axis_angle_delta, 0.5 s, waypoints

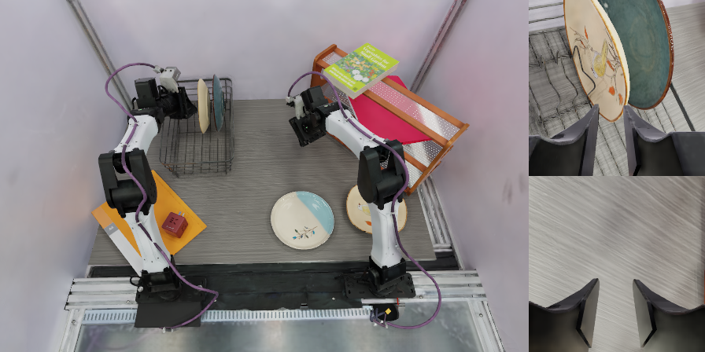R 480 -124 104, 46 22 -86, 51 -86 5, 37. L 567 272 190, 77 -45 -45, -37 -89 27, 23. Camera -194 16 980, 52 1 -85, -2 -100 -2

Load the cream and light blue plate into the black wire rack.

right position: -8.5 -2.7 1.5; rotation: 0.57 0.48 -0.67 17.4; gripper: 3.8
left position: -6.5 0.2 0.8; rotation: 0.84 0.43 -0.34 5.8; gripper: 2.4
